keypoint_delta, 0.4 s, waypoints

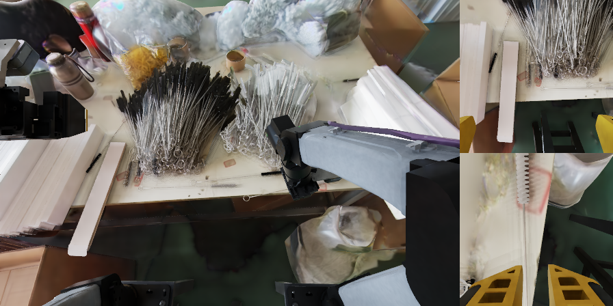R 174 539 201, 31 95 4, 21 -3 -98, 16. L -300 250 206, -1 88 47, 100 0 2, 93. Camera 570, -3 87 50, 100 4 0

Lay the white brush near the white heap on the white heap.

R503514506497499501496501510
